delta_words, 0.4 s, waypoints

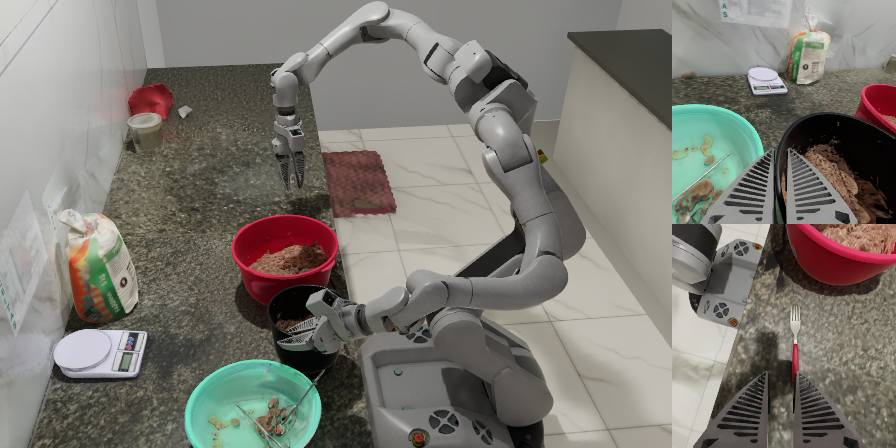R -136 1141 1887, 6 99 -13, -93 0 -38, 33. L -118 1132 1177, -75 57 33, 31 -14 94, 14. Camera 1289, 0 56 83, 100 0 0

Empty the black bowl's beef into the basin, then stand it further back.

R right 0 open 1 L left 40 up 80 away 34 tipnear 12 cw 4 tipleft 7 close 14
